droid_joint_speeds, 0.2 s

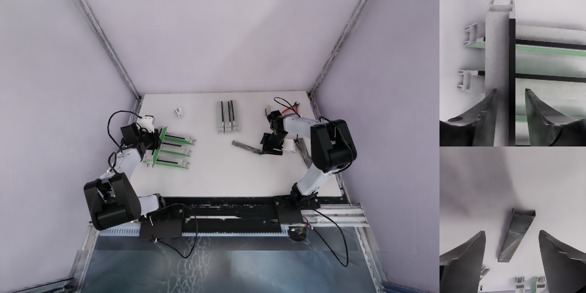R joints 11 97 55 -47 -4 117, 287 -208 39, 0 7 -100, -96 28 2, 59. L joints 13 73 37 -6 18 16, 334 339 111, 76 -15 -63, -19 -98 1, 27. Camera -145 29 852, 49 -1 -87, -7 -100 -3

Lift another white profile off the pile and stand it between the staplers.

[0.01, 0.11, -0.07, 0.17, 0.00, -0.01, 0.36, 0.01, 0.00, -0.03, 0.03, 0.01, 0.01, 0.70]
